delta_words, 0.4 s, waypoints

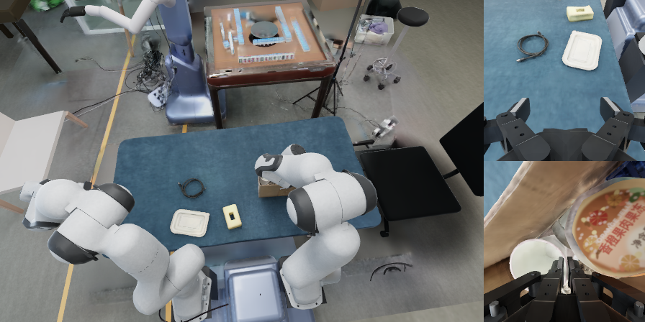R 127 1138 557, -24 97 10, 75 25 -61, 5. L -596 1037 387, 70 71 9, 13 0 -99, 85. Camera 1233, -2 86 50, 100 3 0

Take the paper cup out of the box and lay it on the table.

R right 7 up 29 near 4 tipaway 0 close 1 L right 0 tipaway 0 open 1
